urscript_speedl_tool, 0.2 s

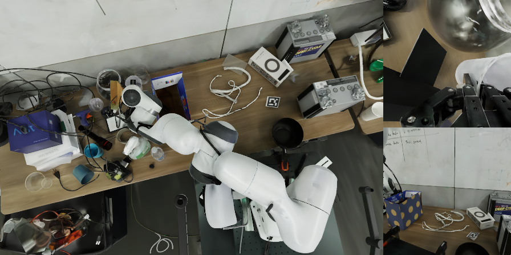R -316 1184 508, -23 87 45, 6 -45 89, 9. Camera 1309, 0 97 25, 100 0 0

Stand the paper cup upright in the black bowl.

speedl(in_tool([-0.003, -0.003, 0.002, 0.01, -0.01, 0.00]), a=5)
rq_move(229)
